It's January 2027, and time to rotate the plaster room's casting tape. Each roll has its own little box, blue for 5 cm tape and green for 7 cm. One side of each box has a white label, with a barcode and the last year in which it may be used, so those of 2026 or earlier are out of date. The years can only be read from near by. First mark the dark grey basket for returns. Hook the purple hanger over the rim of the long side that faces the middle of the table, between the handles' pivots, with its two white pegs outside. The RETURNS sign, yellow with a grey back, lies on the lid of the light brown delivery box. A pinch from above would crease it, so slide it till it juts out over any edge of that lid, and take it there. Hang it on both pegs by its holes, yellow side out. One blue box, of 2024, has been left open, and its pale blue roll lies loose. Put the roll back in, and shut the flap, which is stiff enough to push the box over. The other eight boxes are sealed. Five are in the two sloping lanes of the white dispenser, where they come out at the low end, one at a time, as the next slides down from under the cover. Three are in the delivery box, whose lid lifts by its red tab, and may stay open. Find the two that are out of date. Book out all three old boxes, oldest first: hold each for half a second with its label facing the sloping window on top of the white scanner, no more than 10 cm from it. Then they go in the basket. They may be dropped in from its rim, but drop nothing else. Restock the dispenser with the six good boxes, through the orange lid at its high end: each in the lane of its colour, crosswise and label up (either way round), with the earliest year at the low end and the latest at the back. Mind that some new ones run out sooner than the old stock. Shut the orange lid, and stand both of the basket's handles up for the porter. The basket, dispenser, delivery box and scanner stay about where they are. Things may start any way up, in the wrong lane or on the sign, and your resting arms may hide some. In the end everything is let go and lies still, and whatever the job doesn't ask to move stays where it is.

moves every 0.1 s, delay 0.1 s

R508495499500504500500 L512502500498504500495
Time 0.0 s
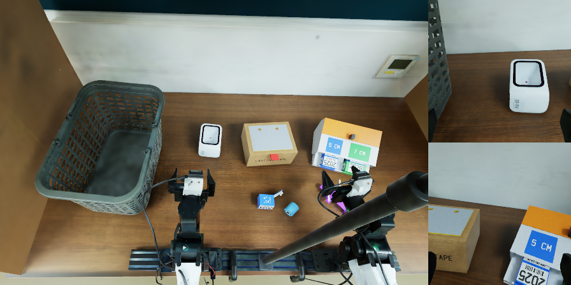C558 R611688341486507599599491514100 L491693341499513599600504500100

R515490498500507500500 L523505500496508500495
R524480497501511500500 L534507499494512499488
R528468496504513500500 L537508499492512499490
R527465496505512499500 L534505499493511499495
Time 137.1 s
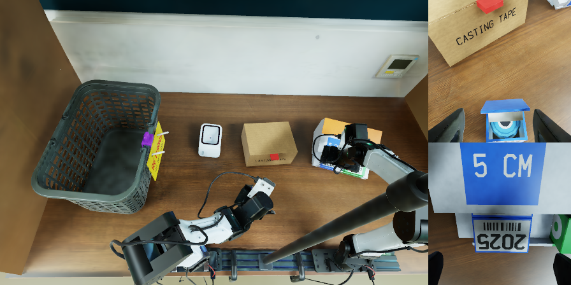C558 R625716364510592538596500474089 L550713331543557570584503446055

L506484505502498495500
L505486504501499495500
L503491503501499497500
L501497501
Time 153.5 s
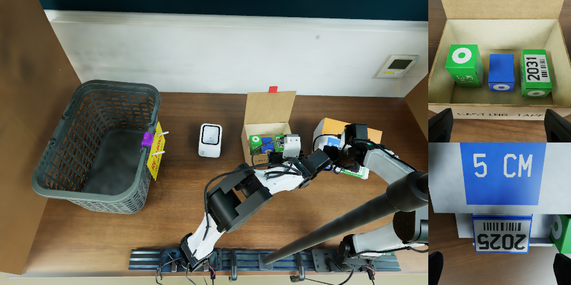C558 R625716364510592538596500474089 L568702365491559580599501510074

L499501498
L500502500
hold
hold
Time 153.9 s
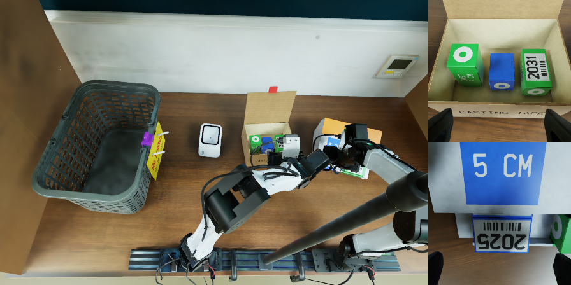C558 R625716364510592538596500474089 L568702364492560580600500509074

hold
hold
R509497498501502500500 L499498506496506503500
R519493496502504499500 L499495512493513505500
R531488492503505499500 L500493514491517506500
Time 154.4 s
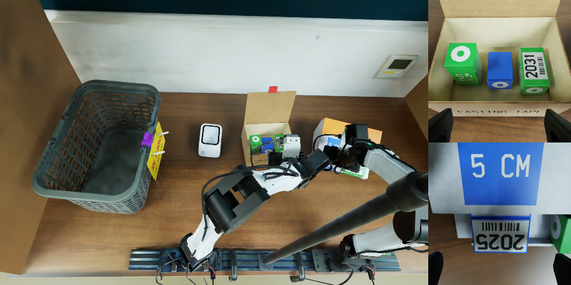C558 R626716364510592538596501472089 L569702364494561579600501506074

R537484490504505498500 L499490516492518506500
R535484488504504498500 L503489514493518505500
R534486486503504498500 L506488513494518504500
R534488485502504499500 L507486514495518503500
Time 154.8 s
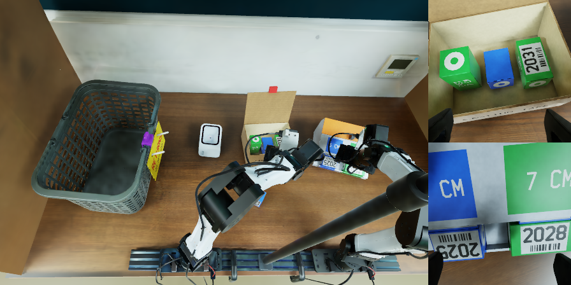C558 R639711362516589542593500464089 L567702367502568573599508490074

R534488486502504499500 L505485514495518503500
R531487488503503499500 L504485515494521503500
R529485490503502498500 L504485516494523504500
R518487494503500499500 L504485516494526504500
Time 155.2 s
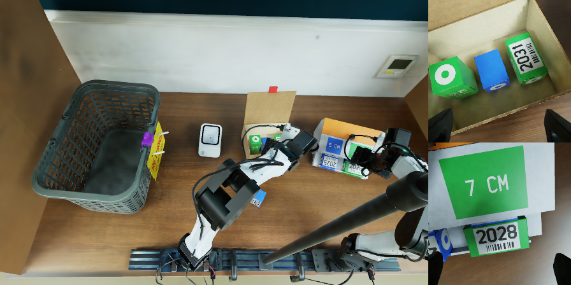C558 R650709358520589542590500457089 L568702370509573567596510475074

R507490499502498499500 L504487516494527504500
R501490502503497499500 L503490515494529503500
R500490503503498499500 L502493515494529503500
R501490502 L501498514494530503500
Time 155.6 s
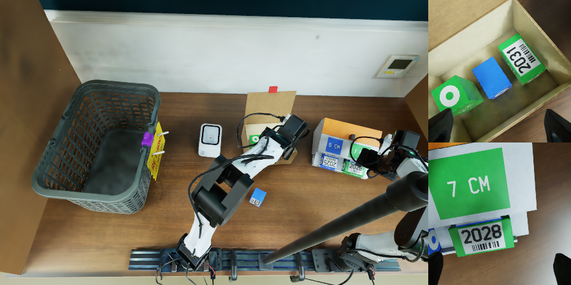C558 R654708356520588542590500456089 L566699375522579557586512451074

R501491502 L501502514494530503500
R501492502 L499508514494530503500
R501495502 L497511513494531503500
R501496502 L494511513494531502500
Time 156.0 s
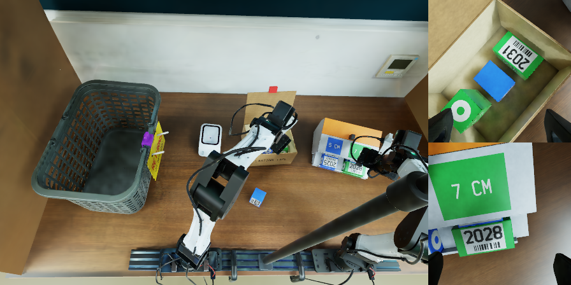C558 R654706356520587544590500457089 L564698378531583547572511432074

R501498501 L493510514495531500500
L490511514495531499500
L487513514495531498500
L486514513496530497500
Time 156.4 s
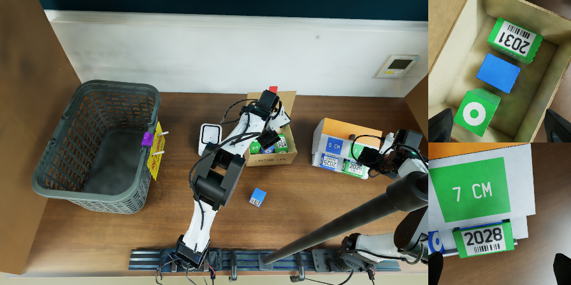C558 R654706357521587545590500457089 L558701382539587528548507413074

L487513512498527496500
L489511510499523496500
L495507508500517496500
L496507508500514496500
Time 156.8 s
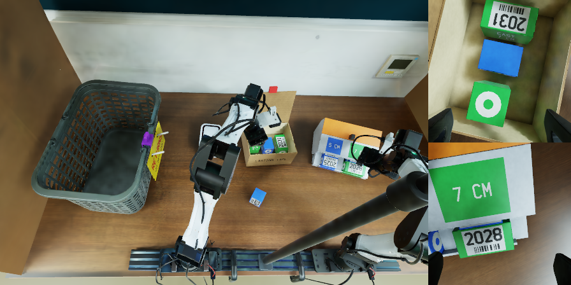C558 R654706357521587545590500457089 L553704384544588516529502404074

L495507507499511496500
L493509507498510497500
L493510507498508497500
L494509507498508497500
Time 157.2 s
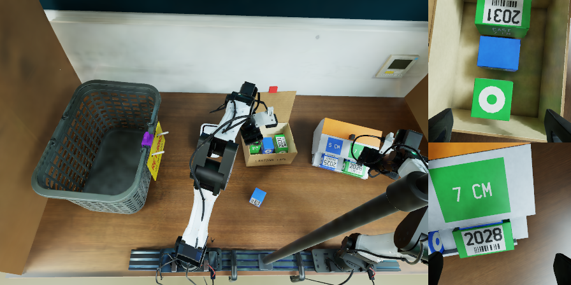C558 R654706357521587545590500457089 L550705385547588510518502402074

L494509507498508497500
L494508507498507497500
L496508507499505497500
L498506506499503497500
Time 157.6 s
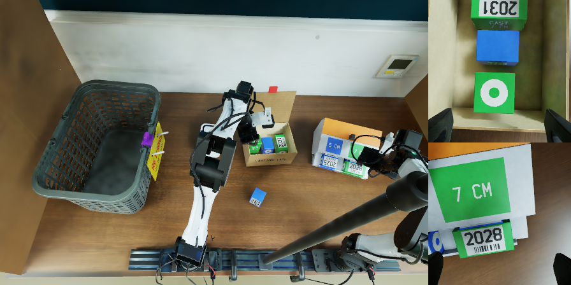C558 R654706357521587545590500457089 L548707385547588507511501401074

L500506505498502497500
L500506505498501497500
L500506505498501497500
L499506505498501497500
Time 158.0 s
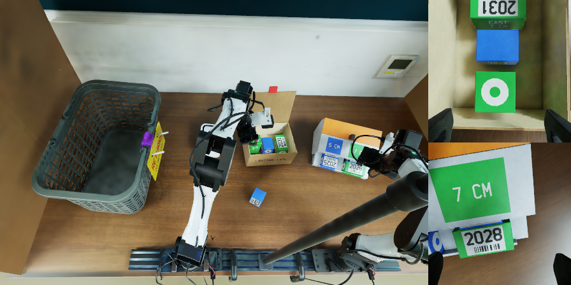C558 R654706357521587545590500457089 L548707386548588506510502400074

L499505504498500498500
L500502502
hold
hold
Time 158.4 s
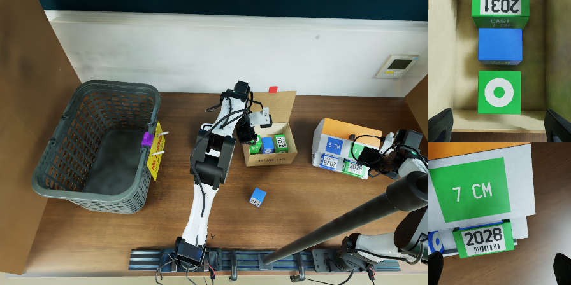C558 R654706357521587545590500457089 L548708387549587505510500400074

hold
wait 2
L506507499500501500500
L512512499
L516518499
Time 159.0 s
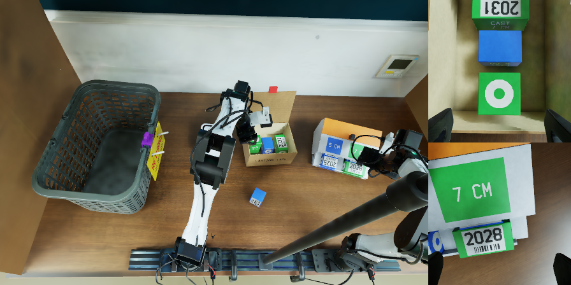C558 R654706357521587545590500457089 L548708387550587505509500400074

L517522497
L518525493497501501500
L515528492496500502500
L513529492496499502500
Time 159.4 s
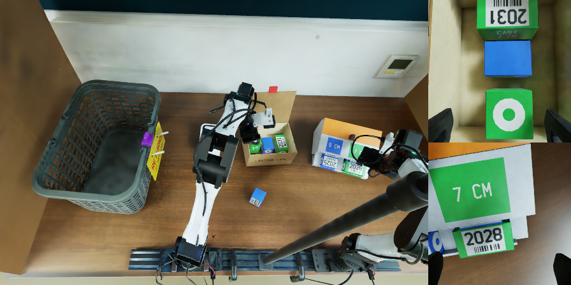C558 R654706357521587545590500457089 L552711389551586507508503400074

L512529492496499502500
L509523491496499502500
L505517491496499502500
L503512491496498502495
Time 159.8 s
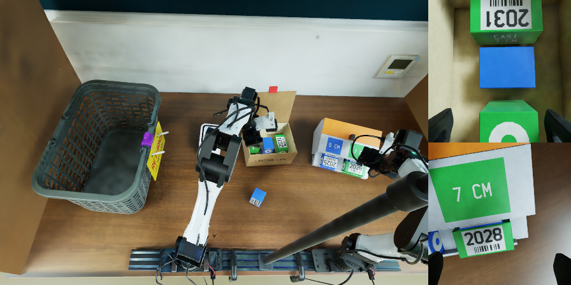C558 R654706357521587545590500457089 L556717389551586506507503400074

L502511492497498502495
L502511492497499502490
L502510492497499502490
L502507494498499502490
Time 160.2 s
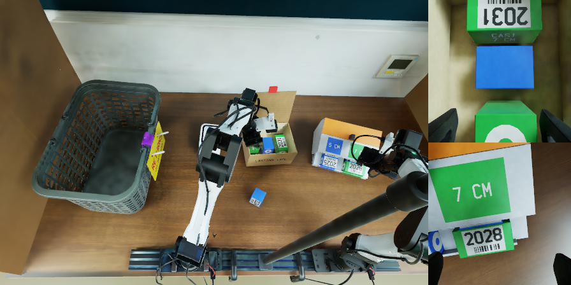C558 R654706357521587545590500457089 L556718389551586505508501400064

L501505497499499502490
L499503499500499501490
L498501501500500501490
L498500500500500501490
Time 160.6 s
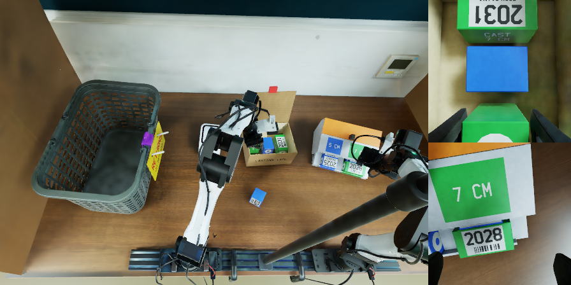C558 R654706357521587545590500457089 L557720387550586504508499400049

L499499501500500500490
L499499501500500500490
L499499501500500500495
L500499501500500500495
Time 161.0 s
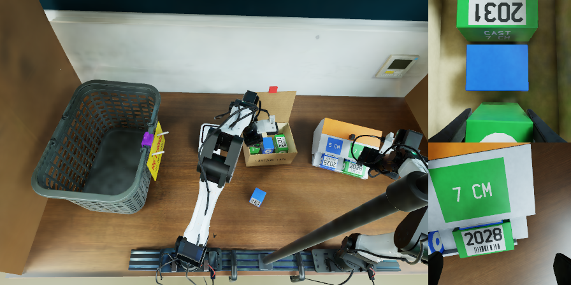C558 R654706357521587545590500457089 L557720387550587504509499400043

L500490499500500500495
L500482497501500500505
L501473497
L502465497
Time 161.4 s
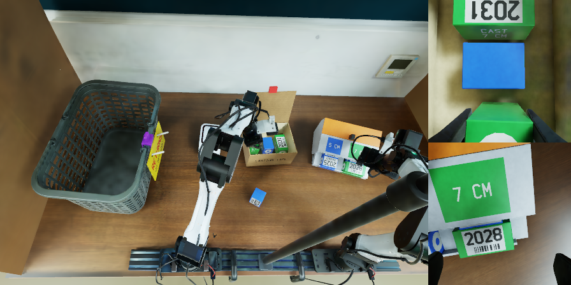C558 R654706357521587545590500457089 L556720386549587502509497400043

L504449497504500498500
L506434498506500497500
L508424501509500496500
L508421502511500495500
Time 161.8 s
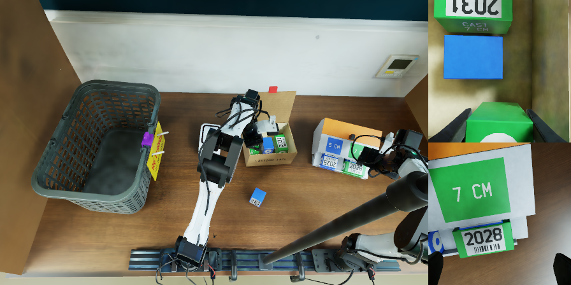C558 R654706357521587545590500457089 L555717382545589495509490401043

L508436504511500494500
L507453505510500495500
L506466503508500496500
L505470502507500496500
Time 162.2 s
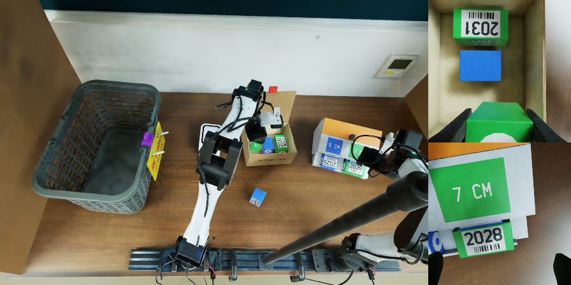C558 R654706357521587545590500457089 L556705382546589499509494401043

L505470502507500496500
L505470502507500496500
L505472502506501496500
L504479502505501497500
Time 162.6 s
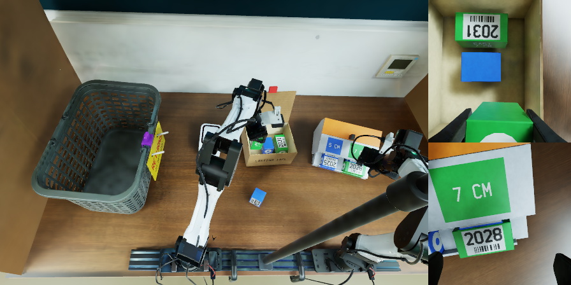C558 R654706357521587545590500457089 L556701382547588501509496400043

L503489501503501498500
L502498499
L501502499
L501503499
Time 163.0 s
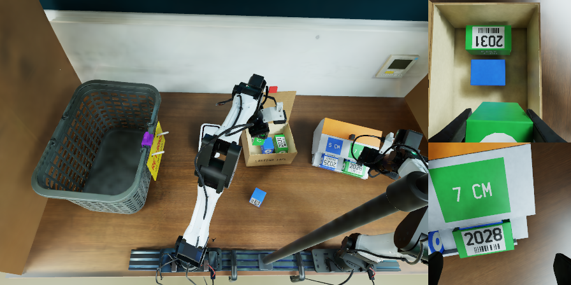C558 R654706357521587545590500457089 L557696383549587505509500400043

L501503499
L501503499
L500503500
L500503500
L500503500
L500503500
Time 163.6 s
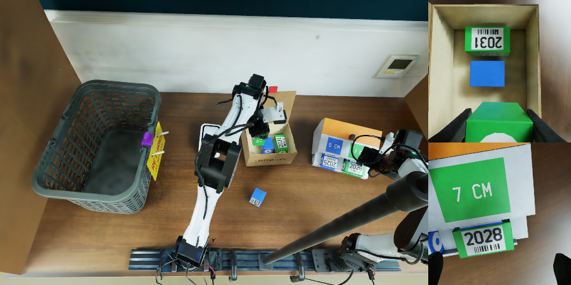C558 R654706357521587545590500457089 L557696382550587504509500400043

L500503500
L504496493503503505500
L508489487507507509500
L512483479510511514500
L511476476513513517500
L509474478516513519500
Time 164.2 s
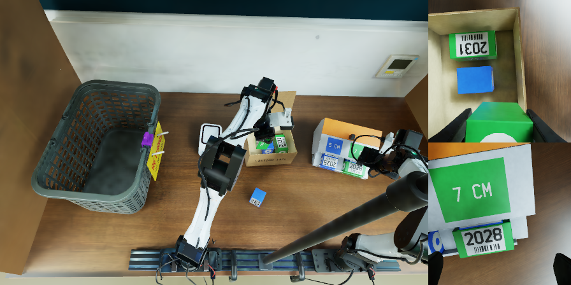C558 R654706357521587545590500457089 L561696378545589502502502400043

L507475481517513520500
L505481481516513522500
L503487482515513523500
L502493483515512524500
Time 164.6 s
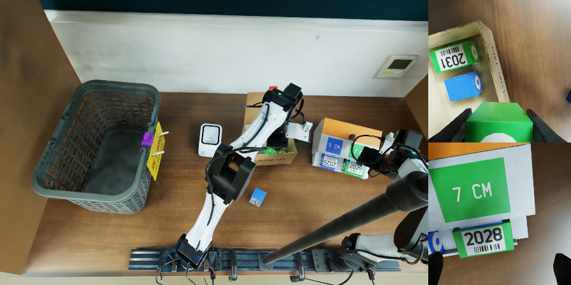C558 R654706357521587545590500457089 L568691365527596506481511403043

L502496484514512524500
L501501486514512524500
L502506488514513524500
L502515490513513525500
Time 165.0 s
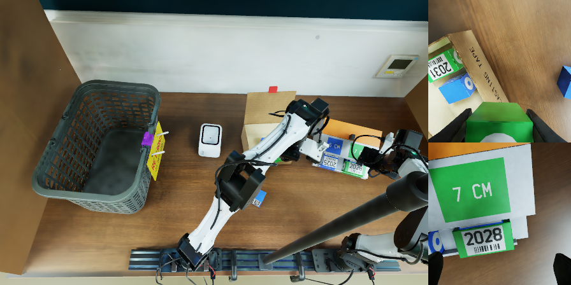C558 R654706357521587545590500457089 L572690355510599513462516409043

L501522492512513527500
L501531494511513528500
L502536496511514528500
L502538498512515527500
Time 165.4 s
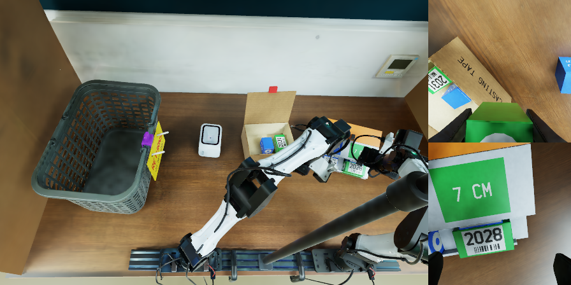C558 R654706357521587545590500457089 L577695347495597522445515418043

L500540499513516527500
L499546501513517527500
L498549503513517526500
L495551504513517526500
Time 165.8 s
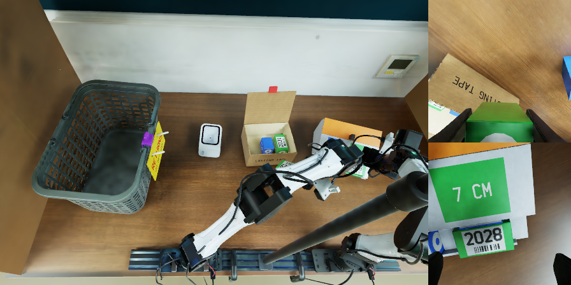C558 R654706357521587545590500457089 L582705342483593533429511430043

L493550506513517525500
L491542508511514522500
L489535509509511519500
L488529510508507515500
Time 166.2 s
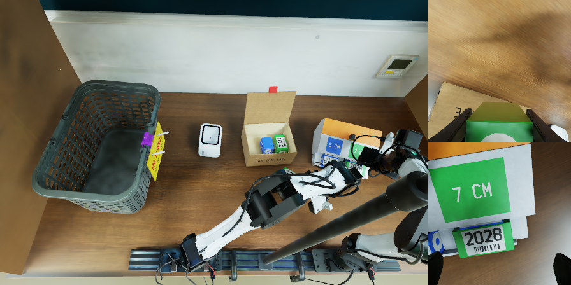C558 R654706357521587545590500457089 L584719341476587543418506443043

L488528509507505513500
L487526508506504512500
L487524507505503511500
L487522506505502510500
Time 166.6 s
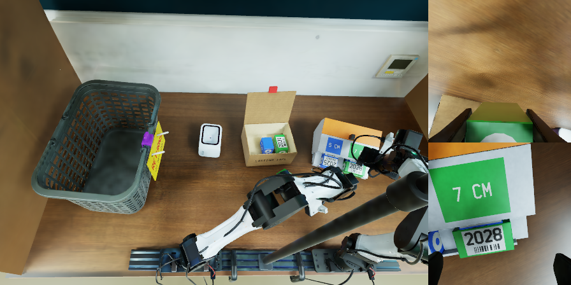C558 R654706357521587545590500457089 L584725342475585546416505447043

L488521506505502510500
L487518506505501510500
L487515506505501510500
L487513506505501510500
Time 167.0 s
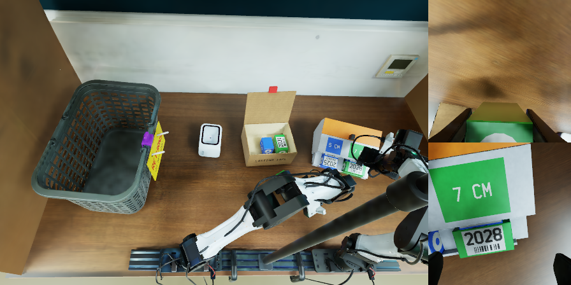C558 R654706357521587545590500457089 L584728342475585546415504447043

L488512506505501510500
L488512506505501510520
L488511506505501509520
L490509505504501508511
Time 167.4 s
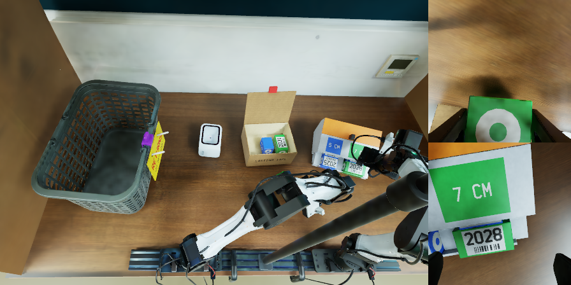C558 R654706357521587545590500457089 L583729342474584547415504447050

L492506503502501506500
L496504501501501503500
L498502500
L501496496
